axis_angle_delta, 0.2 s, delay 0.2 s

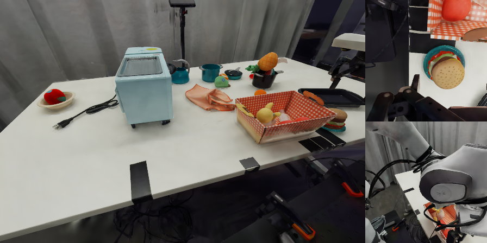R 320 -263 141, -1 -1 -100, 99 -10 -1, 88. Camera 141 390 382, 73 -31 -61, -41 -91 -2

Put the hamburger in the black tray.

position: 0.5 -2.0 -1.8; rotation: 0.16 -0.14 -0.98 3.7
